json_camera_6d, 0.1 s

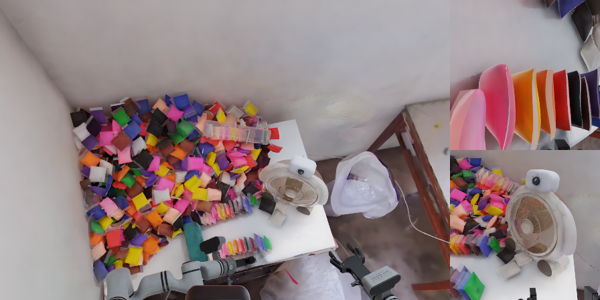R 384 337 1061, -32 -43 84, 92 -34 18, 64. L 108 420 1225, 66 12 74, 71 -43 -56, 0. Camera 1300, 1 -45 -89
{"right": {"position": [0.384, 0.337, 1.061], "rotation": [-0.215, -0.836, -0.504, 0.922, -0.345, 0.178], "gripper": 0.064}, "left": {"position": [0.108, 0.420, 1.225], "rotation": [-0.254, -0.893, 0.372, 0.707, -0.434, -0.559], "gripper": 0.000}}

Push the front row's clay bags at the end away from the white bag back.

{"right": {"position": [0.384, 0.337, 1.061], "rotation": [-0.215, -0.836, -0.504, 0.922, -0.345, 0.178], "gripper": 0.064}, "left": {"position": [0.131, 0.432, 1.222], "rotation": [-0.254, -0.877, 0.408, 0.700, -0.458, -0.548], "gripper": 0.000}}
